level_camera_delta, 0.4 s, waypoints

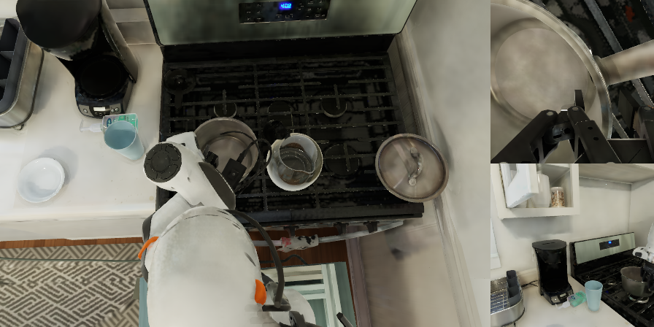R -103 845 236, 11 98 18, -50 21 -84, 40. Camera 971, 0 95 32, 100 0 0

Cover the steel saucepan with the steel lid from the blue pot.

R502376480499504500501
